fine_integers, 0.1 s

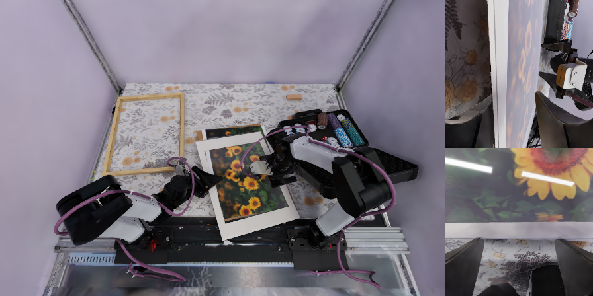R 250 -215 17, -1 8 -100, 96 28 1, 82. L 202 48 62, 68 -64 -36, 13 -38 91, 41. Camera -121 11 854, 51 2 -86, 0 -100 -2
25006,-21453,1687,-18479,-24693,-892,8197,20210,4795,6155,19044,6202,6604,4115

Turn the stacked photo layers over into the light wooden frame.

22230,-21310,544,-17947,-23719,-157,8252,22165,4700,7324,17743,6677,7440,2732
